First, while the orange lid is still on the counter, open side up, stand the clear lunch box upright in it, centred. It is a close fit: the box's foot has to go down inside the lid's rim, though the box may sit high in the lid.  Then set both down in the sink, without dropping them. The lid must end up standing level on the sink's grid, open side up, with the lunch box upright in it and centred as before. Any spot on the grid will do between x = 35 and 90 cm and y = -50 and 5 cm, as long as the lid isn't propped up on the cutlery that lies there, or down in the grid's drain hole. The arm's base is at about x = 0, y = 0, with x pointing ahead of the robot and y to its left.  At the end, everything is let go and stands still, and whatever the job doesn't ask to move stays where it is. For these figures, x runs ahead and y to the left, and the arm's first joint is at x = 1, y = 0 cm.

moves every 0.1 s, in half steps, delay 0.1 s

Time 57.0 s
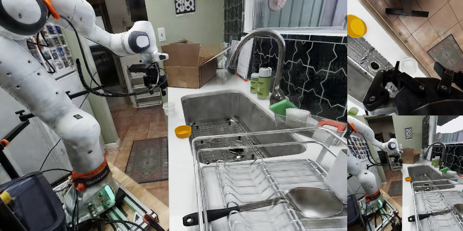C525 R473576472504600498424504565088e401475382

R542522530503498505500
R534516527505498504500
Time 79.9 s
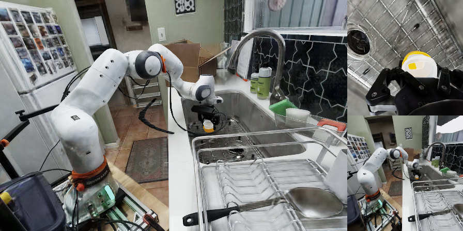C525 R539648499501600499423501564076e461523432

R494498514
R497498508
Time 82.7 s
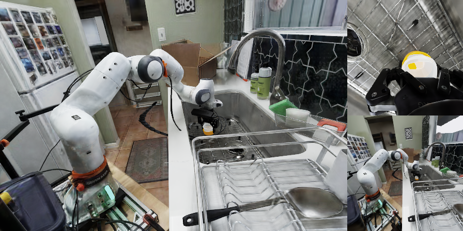C525 R538655501500600499424501564076e462528434

hold
hold
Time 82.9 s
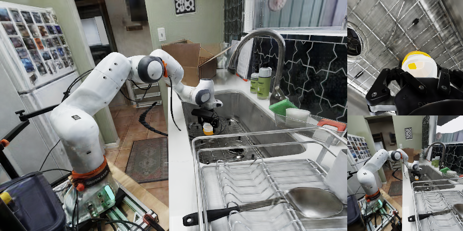C525 R538655501501600499423501564076e462528434

hold
hold
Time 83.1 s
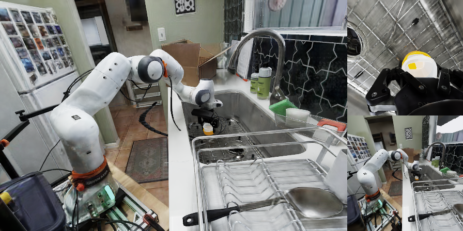C525 R538655501501600499423501564076e462528434

hold
hold
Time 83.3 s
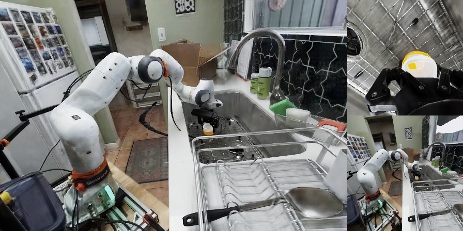C525 R538655501501600499423501564076e462528434

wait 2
R498500496501500502514
R498500496501500502513
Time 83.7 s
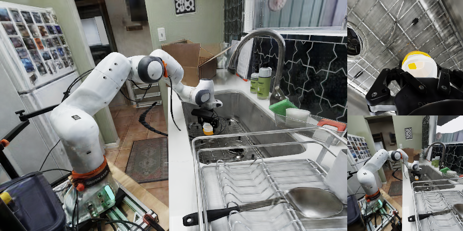C525 R538655501500600499423501564079e462528434

R498500496501500502513
R499498498500500500506
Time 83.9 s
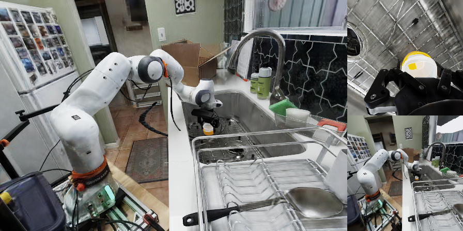C525 R538655501500600499423500564089e462528434

hold
hold
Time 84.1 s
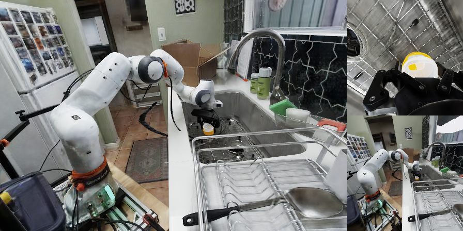C525 R538655501500600500423500564089e462528434

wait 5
R499480498
R499460498
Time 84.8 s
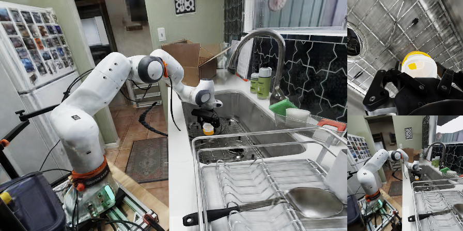C525 R538655501500600500423500564089e462528434

R498428496
R495400496
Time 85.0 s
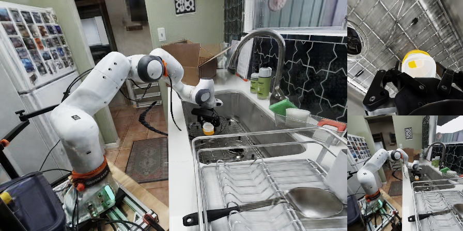C525 R539652502501600501423500564089e461526433

R491384491
R489374488
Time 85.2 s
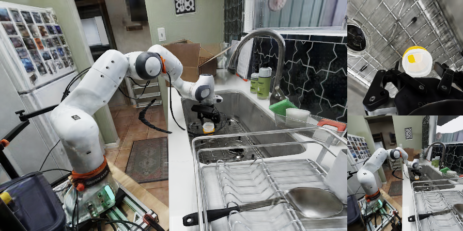C525 R539644502502600502423500564089e460522432

R488390486496500505500
R487410484496500505500
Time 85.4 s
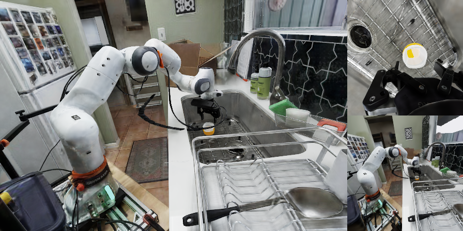C525 R539634503502600502423500564089e458517430

R487448484496500505500
R490478485495500503500
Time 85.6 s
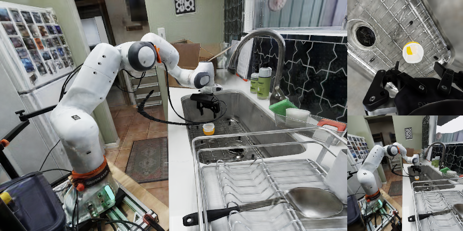C525 R539628502502600502423500564089e457514429

R491498487495500503500
R494506488495500503500
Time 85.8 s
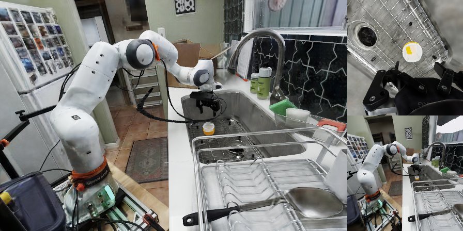C525 R538627502501600502423500564089e456512429

R495506489
R498502492
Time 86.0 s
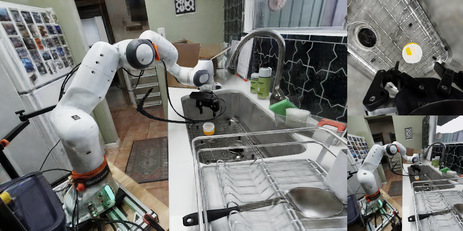C525 R538627501501600501423500564089e456512429

R499500494
R502500495
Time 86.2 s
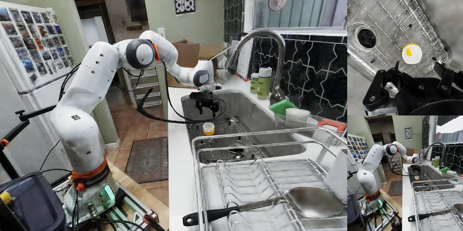C525 R537628501500600501423500564089e456512429

R503498496
R505498497
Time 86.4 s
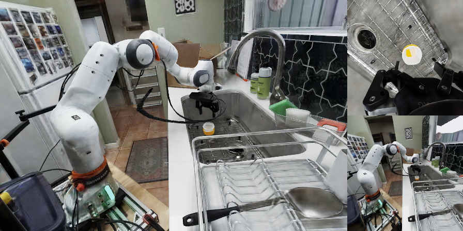C525 R537628501500600500423500564089e456512429

R506498499
R507498501
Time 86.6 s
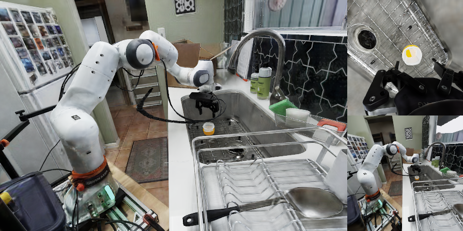C525 R537628501500600500423500564089e456512429

R505498502
R505500502
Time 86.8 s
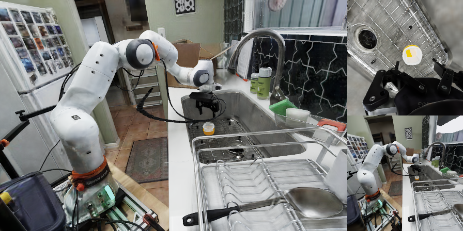C525 R537627501500600500423500564089e456512429

hold
hold
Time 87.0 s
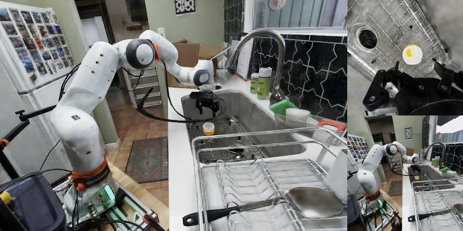C525 R538627501500600500423500564089e456512428

hold
hold
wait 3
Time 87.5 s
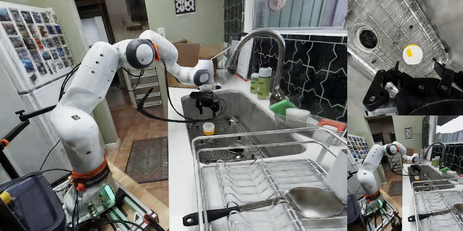C525 R538627500500600500423500564089e456512428

hold
hold
hold
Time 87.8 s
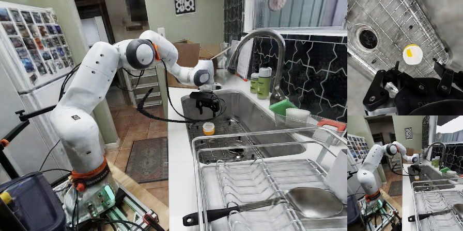C525 R538628500500600500423500564089e456513429

hold
hold
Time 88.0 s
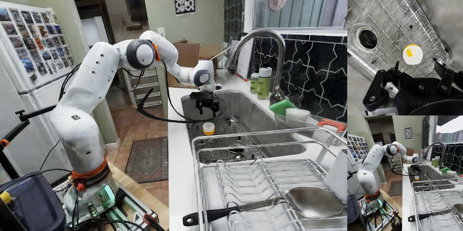C525 R538628501500600500423500564089e456513429

hold
hold
